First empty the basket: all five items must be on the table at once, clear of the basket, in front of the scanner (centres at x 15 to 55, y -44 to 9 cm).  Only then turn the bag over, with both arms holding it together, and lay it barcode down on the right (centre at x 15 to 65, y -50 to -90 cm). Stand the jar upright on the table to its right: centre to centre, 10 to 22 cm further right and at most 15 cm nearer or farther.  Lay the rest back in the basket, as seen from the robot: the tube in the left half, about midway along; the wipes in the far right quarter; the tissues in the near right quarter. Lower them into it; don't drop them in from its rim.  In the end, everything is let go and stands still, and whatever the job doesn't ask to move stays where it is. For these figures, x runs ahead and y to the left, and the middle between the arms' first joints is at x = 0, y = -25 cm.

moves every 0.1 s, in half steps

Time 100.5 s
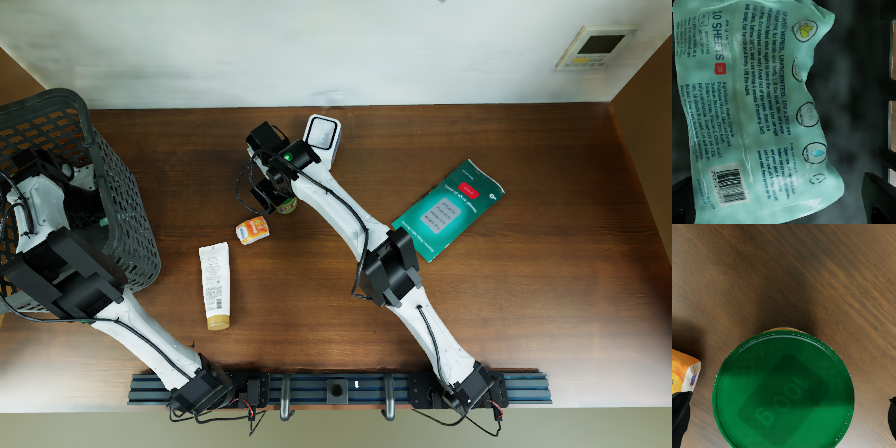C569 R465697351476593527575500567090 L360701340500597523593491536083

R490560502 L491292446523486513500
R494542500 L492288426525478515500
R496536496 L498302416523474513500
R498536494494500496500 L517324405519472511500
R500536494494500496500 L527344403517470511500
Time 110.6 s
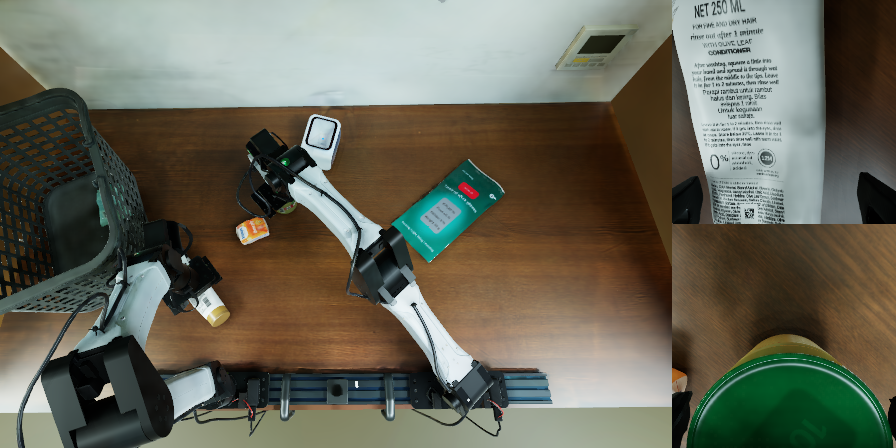C569 R464703352477594525575500567090 L417709293495600504577501564078

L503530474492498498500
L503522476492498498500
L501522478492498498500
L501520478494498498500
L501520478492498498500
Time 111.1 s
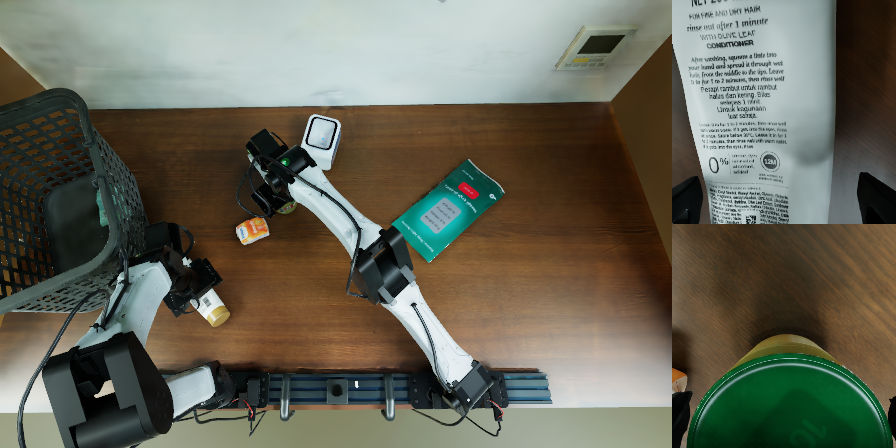C569 R464703352477594525575500567090 L417711291496600503576501565078

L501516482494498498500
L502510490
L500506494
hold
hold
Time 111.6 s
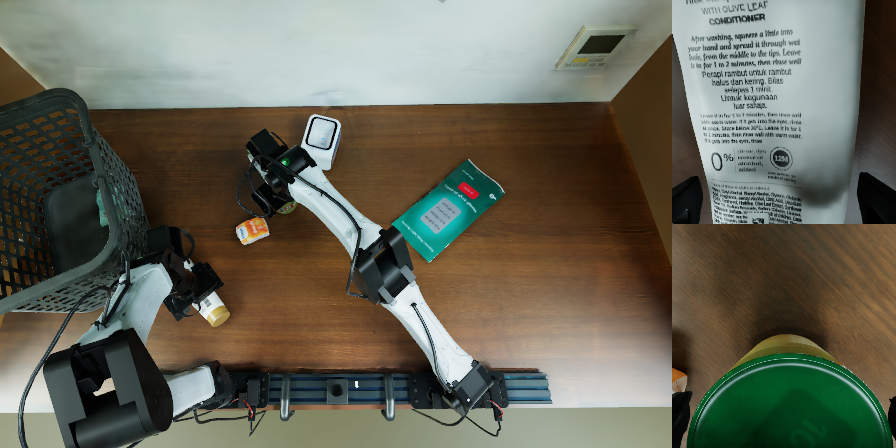C569 R464703352477594525575500567090 L417713290496600501576502565078

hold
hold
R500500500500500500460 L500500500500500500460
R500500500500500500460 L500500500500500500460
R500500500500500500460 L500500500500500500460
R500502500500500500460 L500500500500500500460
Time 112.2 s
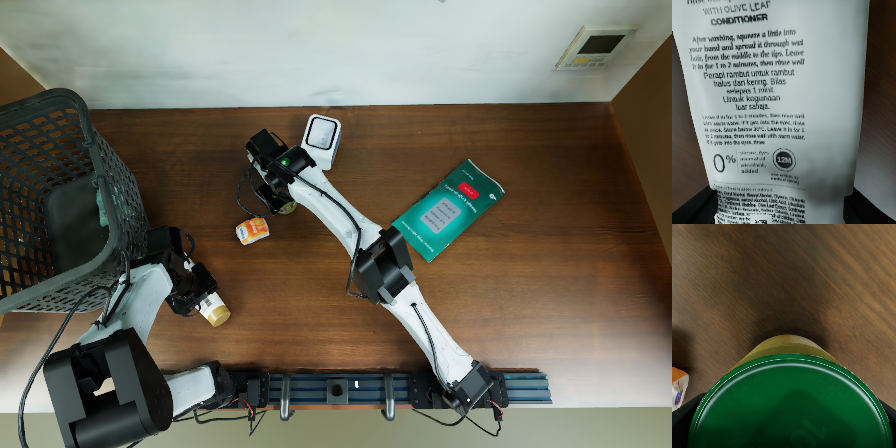C569 R464703351477594525575500567066 L417713289497600501576502565050

R500500500502500500460 L500500500500500500460
R500502500500500500460 L500500500500500500460
R500474500504500504490 L500470500
R500446500508500506490 L500442500
R512428497506500506490 L499392512504516510490
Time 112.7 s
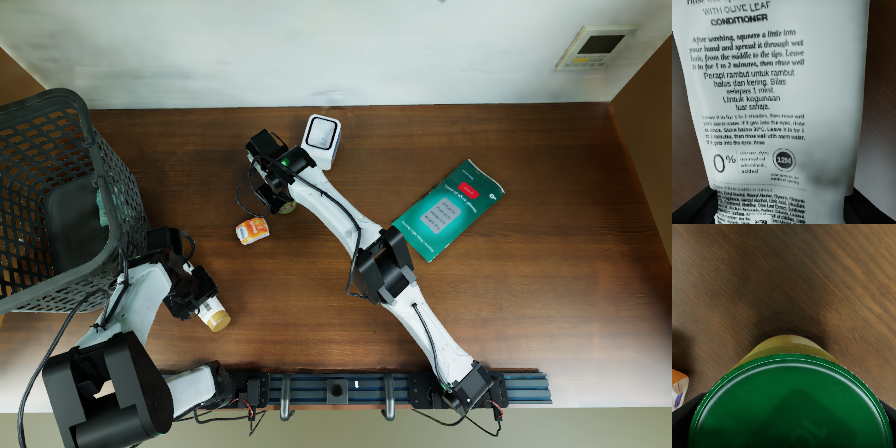C569 R464703351477594525575500567066 L418709286498600495576505565050

R524408497506502506490 L492350536515532521490
R564402493500508502490 L490324549521548529490
R602404495496514500490 L488318545522560535490
R640420495490522496490 L486318539522566537490
R666438500486528495490 L484316533524568539490
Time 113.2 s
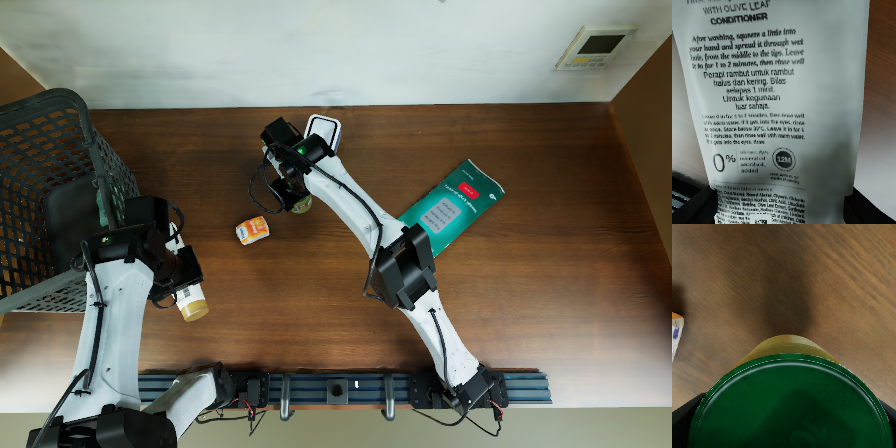C569 R478692348481596521579502562066 L418677291485599505590512541050

R676456495484532493490 L480316531524566541490
R672466488484532495490 L477314527524564543490
R665468480486532497490 L469316526524560547490
R663468476488534499490 L461316526523556551490
R663468476492536500490 L436334533513544555490
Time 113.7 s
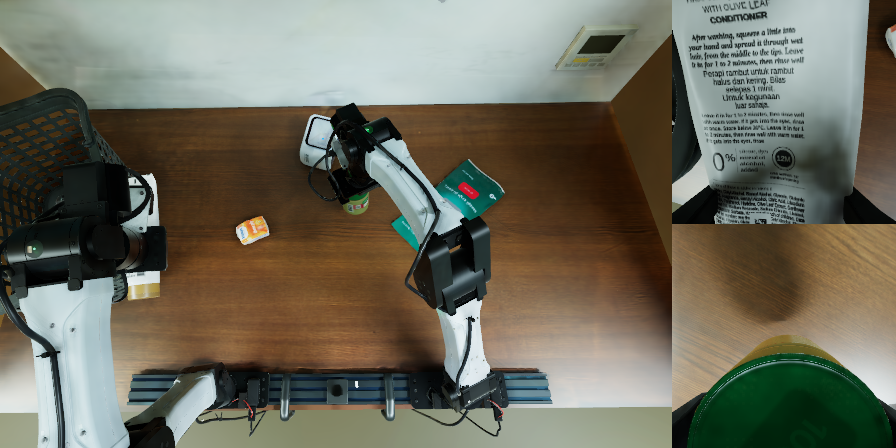C569 R512690345491599511590503542066 L414642297468590529595530512050

R665470474494538500490 L412354540503534560490
R663474472496540500490 L380400550489518555490
R661476474500542502490 L358432551480504547490
R661478472504544502490 L350474551480492531490
R661480470508546500490 L350504551485484517490
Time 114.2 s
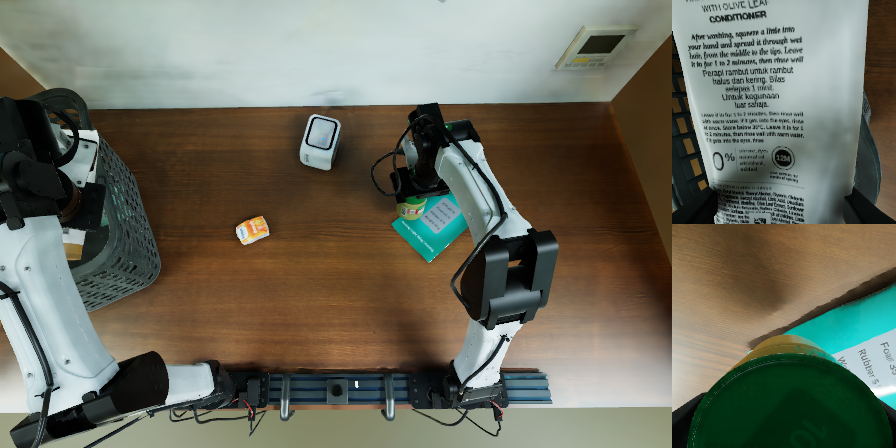C569 R542688341495600508598503518066 L391629309449582526586551506050

R661480468510546500490 L362538539492472500490
R661482466512546497490 L373560530497466488490
R661484466514546495490 L391584521499466480490
R660488462516548495490 L405598519501468474490
R660490460520548491490 L419610516499474472490
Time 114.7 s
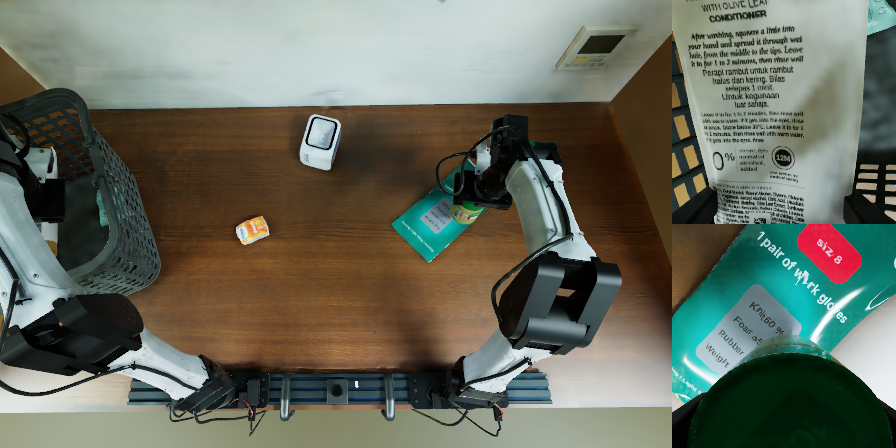C569 R578687336500598519599503483066 L362650314455589504587543523050

R660492456519548489490 L423616518501476470490
R648498457517544489490 L429620518503480472490
R638504457517542489490 L429622516503482474490
R608518461513532489490 L435624513505484476490
R582526464510526492490 L439628513505486478490
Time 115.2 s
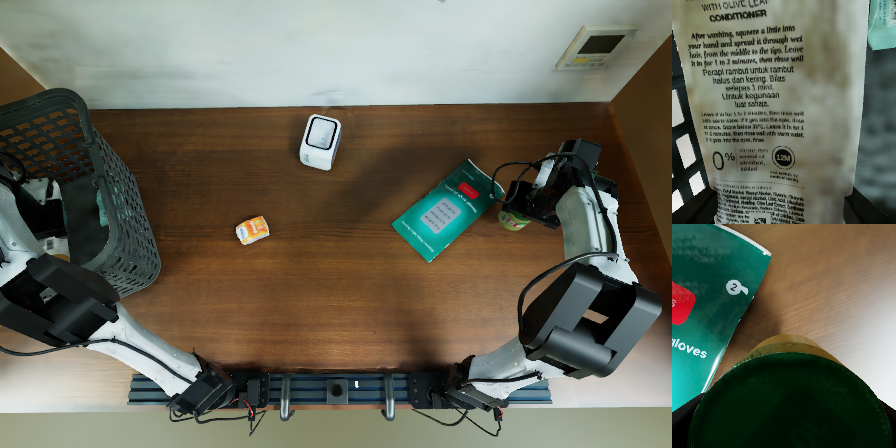C569 R606691332512595529591501458066 L346680314474596494590526535050

R545536472506516494490 L451616514507490482490
R523544477504510496490 L463606512507492486490
R511544477500506498490 L481586511507496490490
R509542478498506498490 L498576506504498492490
R511526481498506498490 L508562504500500494490
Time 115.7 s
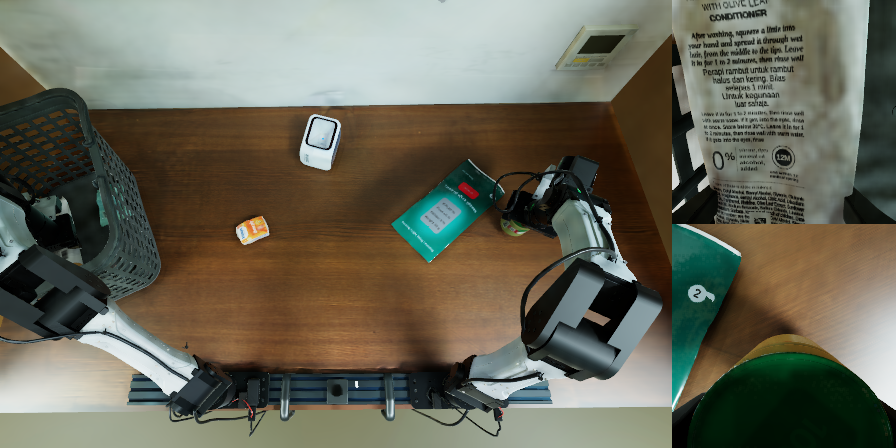C569 R609698331515593532589501455066 L339699316480598497589519541050

R511518481496506500490 L508550502
R511514481496506500490 L508532502
R511514483496506500490 L506518504
R511514483496506500490 L504508504
R511514483496506500490 L504506504
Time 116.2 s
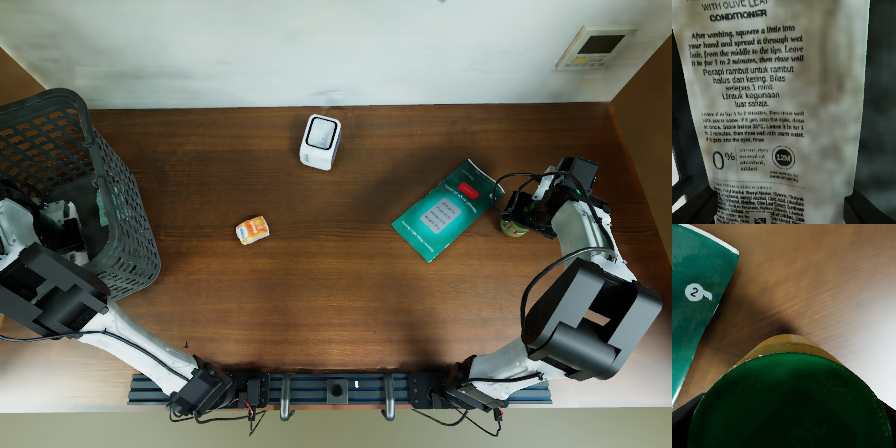C569 R609698330515593532589501455066 L339704315481598496589519541050

R509514484496504500490 L504506506
R507510488 L504506504
R504506496 L504506504
L502504504
L502502504
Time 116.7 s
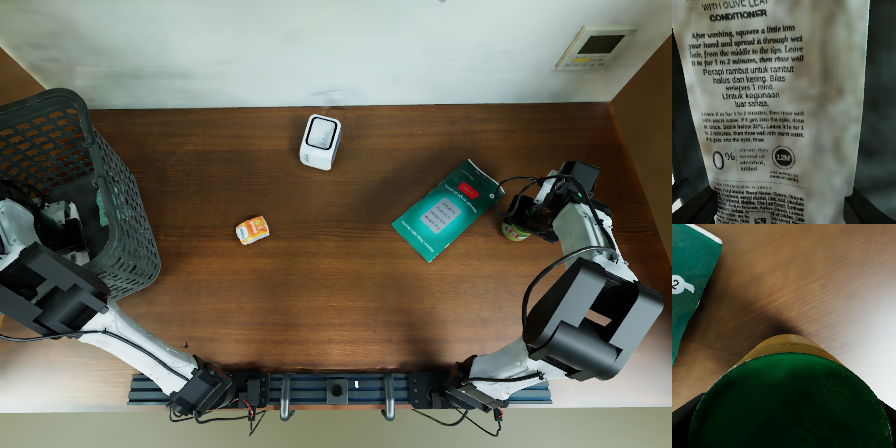C569 R610700328516594530588500453066 L339705315482598496589518541050

hold
hold
hold
hold
R500496500500500500522 L498496502500500500525
R498492500502500498522 L500494500500500500525
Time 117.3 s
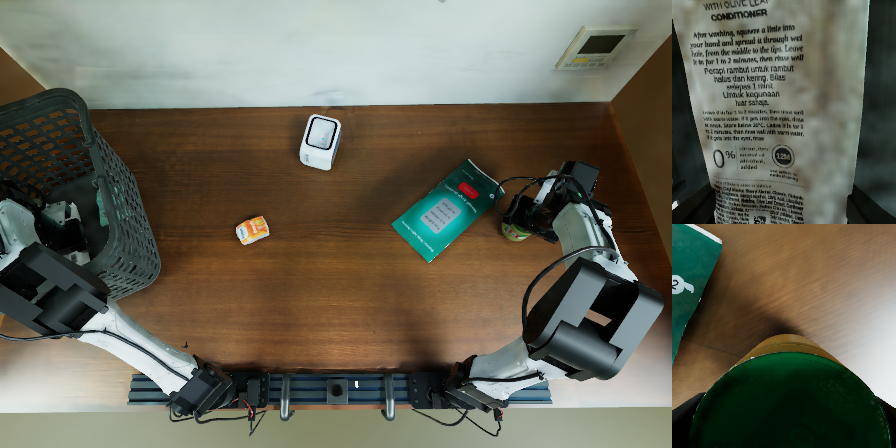C569 R610700328516594530588500453077 L340706315482598496589518541063

R498478498502500498519 L502472502500500500521
R496464494 L504450502
R489430487 L508404508504500504500
R491394486 L513370513508502506500
R497358484512498493500 L527340519518504509500
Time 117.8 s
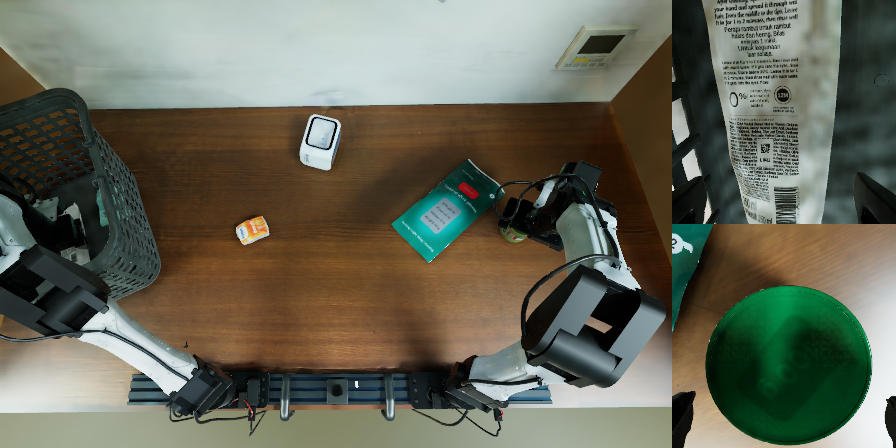C569 R607698323513596524588500453087 L342697313486599492590516541074

R505342478516498491500 L537318526531504513500
R506358466516498493500 L553304523537506514500
R506378464514498493500 L561292523545508518500
R503402470512496495500 L571296521547512518500
R501416476512494495500 L581306518549514518500
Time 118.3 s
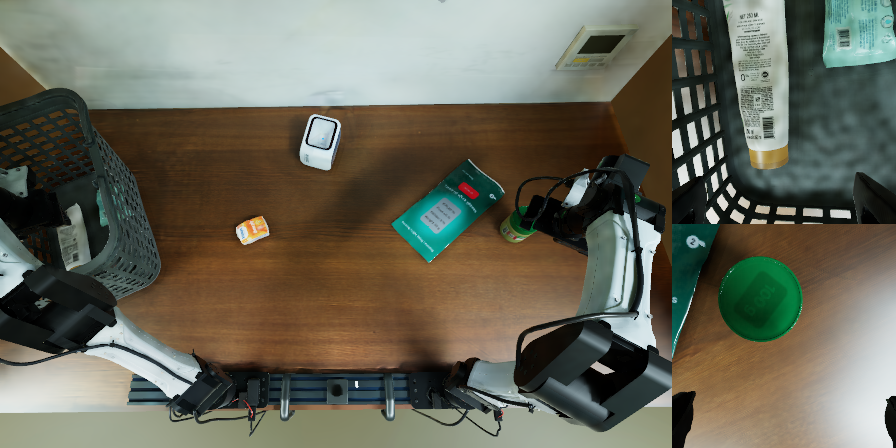C569 R608676314515596525587499451087 L353664317481597513591513540074

R499428484512494495500 L593318517547520518500
R497434488512494495500 L603326517547526518500
R496444496512494495500 L621350518537540516500
R496454502512496495500 L635372519529550519500
R496460506512496497500 L647418523511568521500
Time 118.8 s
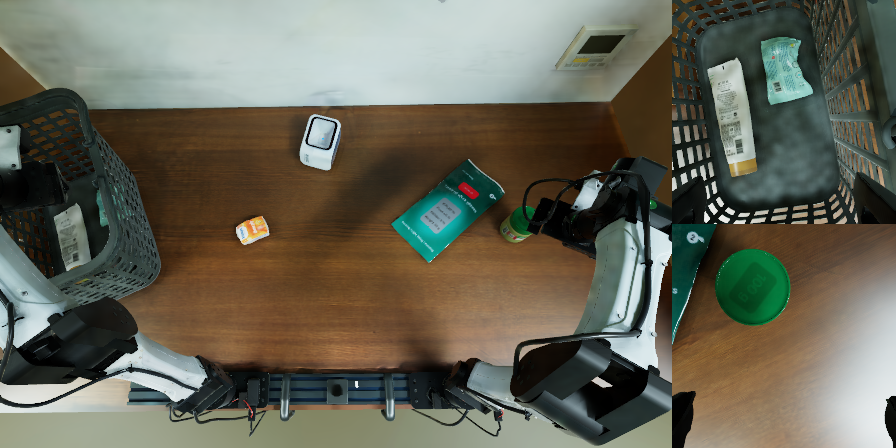C569 R608672311516595526588498452087 L373637323477589540596514524074

R496462506512496497500 L651454521497580524500
R496462506510496498500 L647498517483586525500
R496462506510496498500 L639524513475588525500
R496468506510496498500 L633550507469586524500
R498480504506498500500 L628562504467586522500
